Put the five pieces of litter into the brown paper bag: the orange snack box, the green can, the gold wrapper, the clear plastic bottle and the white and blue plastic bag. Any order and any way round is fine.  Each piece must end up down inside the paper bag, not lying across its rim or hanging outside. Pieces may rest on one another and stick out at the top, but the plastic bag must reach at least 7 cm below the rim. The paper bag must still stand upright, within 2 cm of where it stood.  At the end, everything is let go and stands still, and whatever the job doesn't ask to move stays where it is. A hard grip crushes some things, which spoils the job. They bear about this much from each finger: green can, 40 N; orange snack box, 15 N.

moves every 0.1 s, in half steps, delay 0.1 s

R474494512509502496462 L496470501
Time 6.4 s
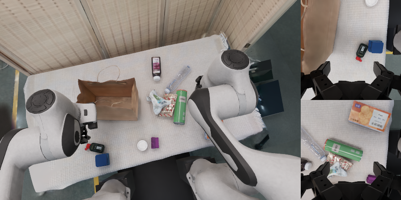C572 R559676313501600500520500402085e583591197 L436679282499600496520497402085e463592169

R450490526518502494462 L490440499
R429486536525504490463 L486416498
R415502526528506487478 L471406499499500496500
R414522515530506487493 L458406502500500492500
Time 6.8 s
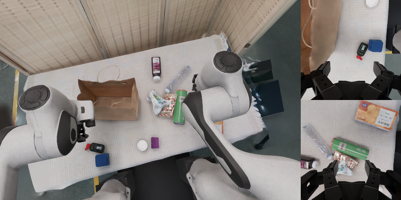C572 R553674317504599509520508402050e582591197 L436672283499600497520497402085e463592169

R419538508530506487500 L449412506501502490500
R439556497531506485500 L434430514503502482500
R455562489531506483500 L426446524502502476500
R467564483531506483500 L424460532502502469500
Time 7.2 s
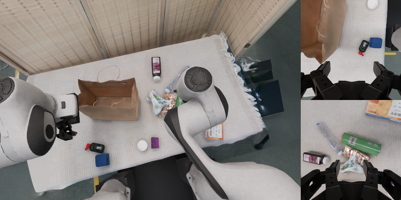C572 R540678319510597524518522404046e579592196 L429658284503600501521500402085e462592169

R474566479533506486500 L421472542501502465500
R482566475535508484500 L421476550499502465500
R488564474537508485500 L420480554499502465500
R495566470539508483500 L420478556501502465500
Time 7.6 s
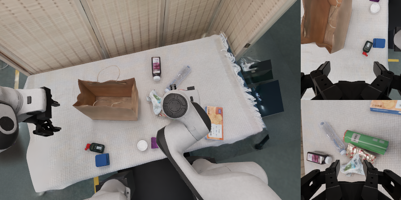C572 R533688316516591538517535408046e575593194 L417653288517598505522502402085e457589176

R500568469539508483500 L418478555501502465500
R504568470539508483500 L418476555502504468500
R506572468539506483500 L418474555502504468500
R507572471537506485500 L418474555502504468500
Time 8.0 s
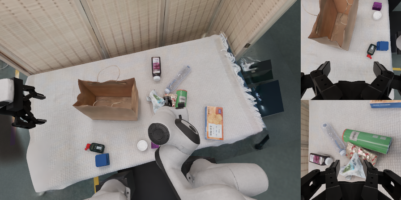C572 R529699311523583551517548414046e568596189 L404649294532594509523501403085e450585189

R507572471537506485500 L418474555504504468500
R507570473535506486500 L413476556504504468500
R504568474535504486500 L411476558504504468500
R505562479532504488500 L414478554503504472500
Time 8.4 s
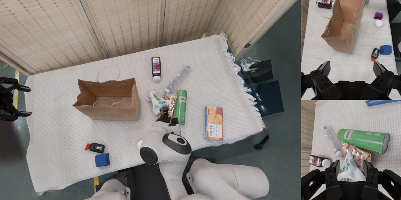C572 R527712304530573562518560422046e558601184 L393644301546588512523501403085e444584204

R507542489527502490500 L431486544501504480500
R505534495525502492500 L455496532499504487500
R500526498522502493500e458538479 L478500521498506493500
R496524499520502495500e461534484 L495498513500506494500
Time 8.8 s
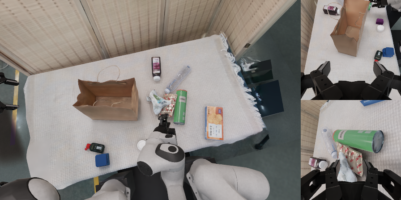C572 R527721300534564569520567428046e550607180 L384643306554583513524500403085e438586219

R494522500518502494500 L500494506501504496500
R495516503514502495500 L499494504
R497512505514500493500 L500496502
R499508506514500493500
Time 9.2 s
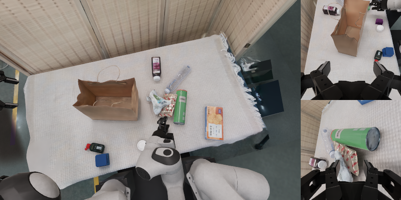C572 R526726297535560572520570432046e546610179 L384642307555583513523500403085e437587221

R499508506514502493500 L497502503
R499506506514502495500 L497504503
R499506506514502495500 L497504503
R500500508511502497500 L500504502
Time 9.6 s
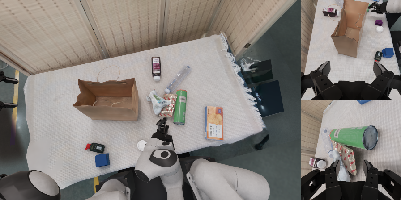C572 R526728296536557573521572434046e544612178 L383642307556582513522500402085e437587221

R501496511511502497500 L500500502
R501494513509502498500
R501494513509502498500
R501494513509502498500
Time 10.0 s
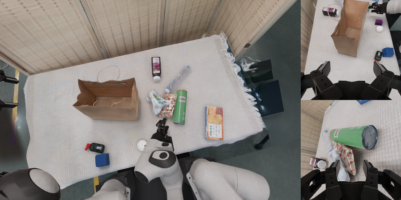C572 R526729296537556574521573435046e543614177 L383642307556582512522500402085e436587222

R501494513507502498500
R501494511507500498500
R500494508
R499496504
